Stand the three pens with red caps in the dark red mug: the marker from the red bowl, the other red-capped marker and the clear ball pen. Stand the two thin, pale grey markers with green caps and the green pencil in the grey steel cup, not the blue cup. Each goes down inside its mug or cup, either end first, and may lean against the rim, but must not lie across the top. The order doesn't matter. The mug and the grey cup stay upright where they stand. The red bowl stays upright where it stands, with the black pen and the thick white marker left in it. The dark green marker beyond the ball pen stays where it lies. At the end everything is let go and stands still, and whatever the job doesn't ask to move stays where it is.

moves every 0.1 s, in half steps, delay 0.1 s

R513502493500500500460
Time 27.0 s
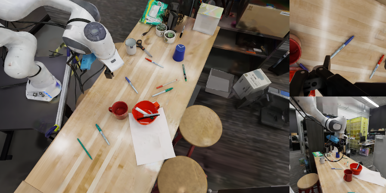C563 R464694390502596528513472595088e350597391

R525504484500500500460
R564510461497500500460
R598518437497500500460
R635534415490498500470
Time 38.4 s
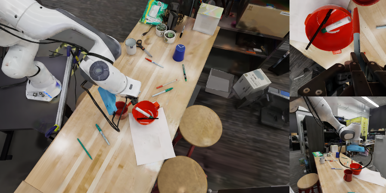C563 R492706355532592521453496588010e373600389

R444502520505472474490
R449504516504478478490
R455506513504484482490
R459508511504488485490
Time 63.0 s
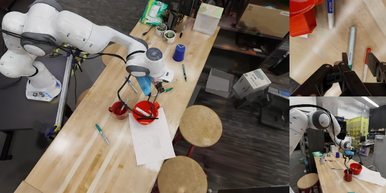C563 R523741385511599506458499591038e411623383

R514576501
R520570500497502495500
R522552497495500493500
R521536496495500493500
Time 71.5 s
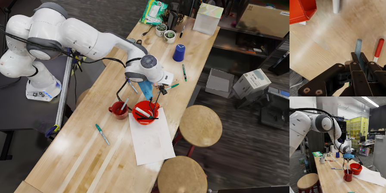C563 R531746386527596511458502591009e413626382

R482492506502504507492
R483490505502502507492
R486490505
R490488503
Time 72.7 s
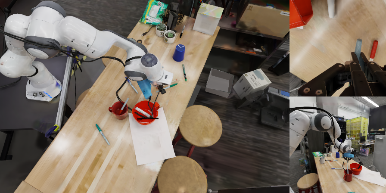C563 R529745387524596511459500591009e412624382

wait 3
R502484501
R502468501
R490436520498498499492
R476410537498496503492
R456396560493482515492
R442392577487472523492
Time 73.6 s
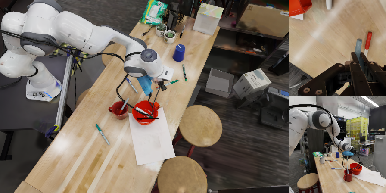C563 R529737390524596512457500590009e409621384

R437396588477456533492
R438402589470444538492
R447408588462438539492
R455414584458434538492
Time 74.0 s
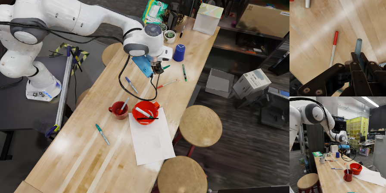C563 R517721405506600506439499579009e402614391

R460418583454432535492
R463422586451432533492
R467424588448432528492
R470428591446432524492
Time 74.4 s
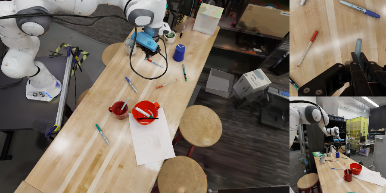C563 R506707420489598482415500553009e401613400

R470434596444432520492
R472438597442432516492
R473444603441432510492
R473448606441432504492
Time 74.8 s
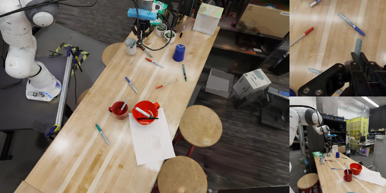C563 R496696436491587452402500519009e400614411

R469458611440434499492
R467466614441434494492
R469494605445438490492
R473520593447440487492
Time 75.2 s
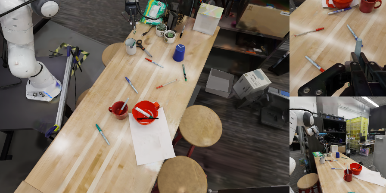C563 R487688455513569429402501483009e396614422

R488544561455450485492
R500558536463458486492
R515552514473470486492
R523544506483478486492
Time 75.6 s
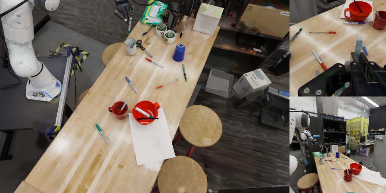C563 R481694465535551422409498458009e393615428

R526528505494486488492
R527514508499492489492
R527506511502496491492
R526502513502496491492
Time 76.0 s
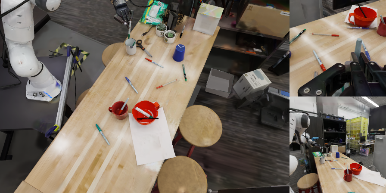C563 R481698464540546421412496453009e393616429

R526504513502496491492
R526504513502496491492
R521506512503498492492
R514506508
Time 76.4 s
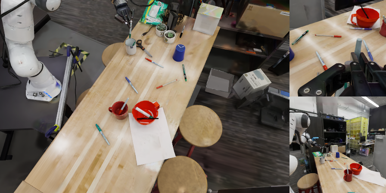C563 R483697465543545422413498451009e394616429

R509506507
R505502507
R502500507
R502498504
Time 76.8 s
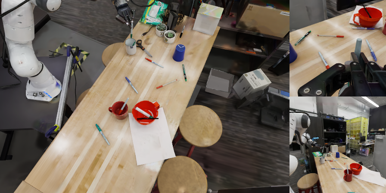C563 R484698466544545422413500451009e394616430

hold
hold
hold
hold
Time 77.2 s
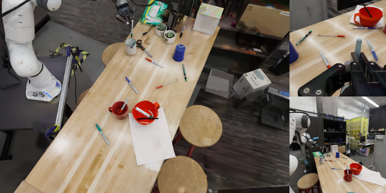C563 R484698466544545422413501451009e394616430

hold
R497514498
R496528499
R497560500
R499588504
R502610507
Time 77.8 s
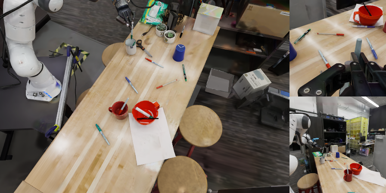C563 R484702466543545422412500452009e396618431

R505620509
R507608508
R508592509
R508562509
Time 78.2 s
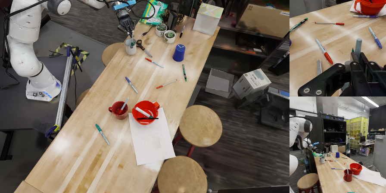C563 R484719466543545422412499452009e401624435

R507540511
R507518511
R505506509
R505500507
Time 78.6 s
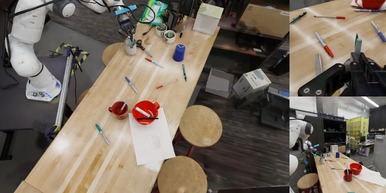C563 R484726467543545421412499452009e403628437

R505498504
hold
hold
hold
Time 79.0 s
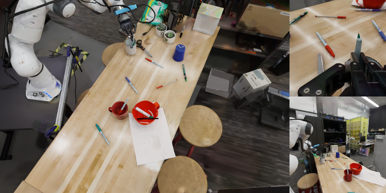C563 R485726468543545422412500452009e403629437

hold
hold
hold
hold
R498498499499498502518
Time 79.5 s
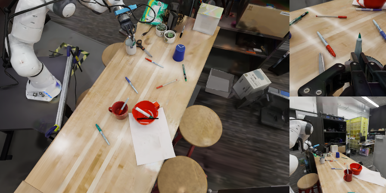C563 R485726468543545422413500452009e403629437

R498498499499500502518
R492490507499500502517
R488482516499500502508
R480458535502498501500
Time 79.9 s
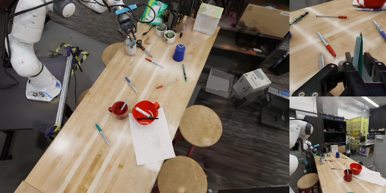C563 R485726468544545422413500451027e403628438

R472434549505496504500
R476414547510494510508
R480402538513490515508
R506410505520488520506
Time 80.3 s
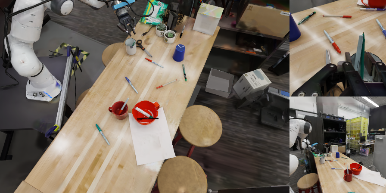C563 R484719476547548426415503448031e400626437

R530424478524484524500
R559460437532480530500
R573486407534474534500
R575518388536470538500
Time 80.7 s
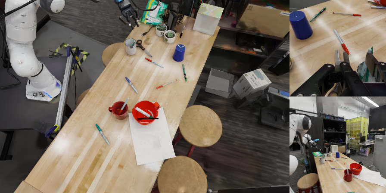C563 R491709476548561437420502440034e397618429

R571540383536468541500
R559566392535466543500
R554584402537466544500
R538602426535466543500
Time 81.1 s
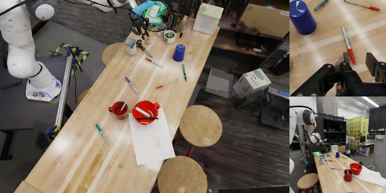C563 R507715459543580458430501429034e398613415

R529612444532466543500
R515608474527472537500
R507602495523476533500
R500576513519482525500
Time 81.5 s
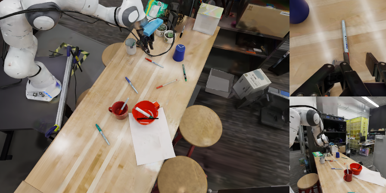C563 R512730447531592476441499419034e403615406

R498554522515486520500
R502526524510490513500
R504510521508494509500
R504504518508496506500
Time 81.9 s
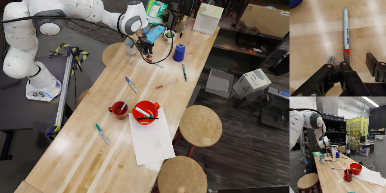C563 R511738447525595482446499416034e408619405

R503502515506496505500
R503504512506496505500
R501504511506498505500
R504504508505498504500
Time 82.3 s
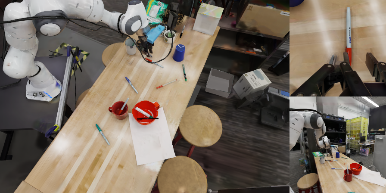C563 R512738448525595483447499415034e408619404

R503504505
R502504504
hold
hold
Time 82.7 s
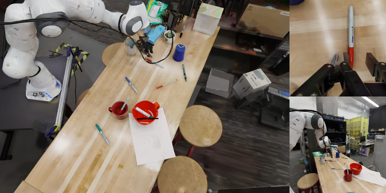C563 R512739449524596485448500415034e409620404

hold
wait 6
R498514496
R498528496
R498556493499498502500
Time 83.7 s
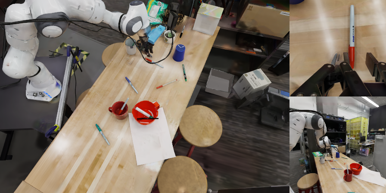C563 R512739450524596486448500415034e410620404

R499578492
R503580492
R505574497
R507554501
